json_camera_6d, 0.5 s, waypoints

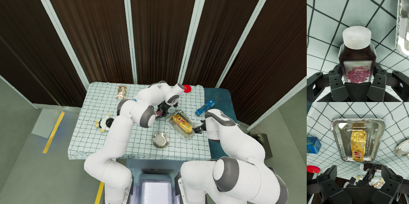R 320 167 1156, -42 3 90, -76 53 -38, 85. L 53 100 1374, -46 66 59, 43 75 -50, 54. Camera 1224, 2 -55 -83
{"right": {"position": [0.320, 0.167, 1.156], "rotation": [0.492, 0.847, 0.202, -0.760, 0.531, -0.375], "gripper": 0.085}, "left": {"position": [0.053, 0.100, 1.374], "rotation": [0.778, -0.021, 0.629, 0.426, 0.753, -0.502], "gripper": 0.054}}

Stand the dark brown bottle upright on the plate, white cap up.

{"right": {"position": [0.320, 0.167, 1.156], "rotation": [0.492, 0.847, 0.202, -0.761, 0.531, -0.373], "gripper": 0.085}, "left": {"position": [0.053, 0.077, 1.331], "rotation": [0.795, -0.029, 0.606, 0.417, 0.752, -0.510], "gripper": 0.014}}
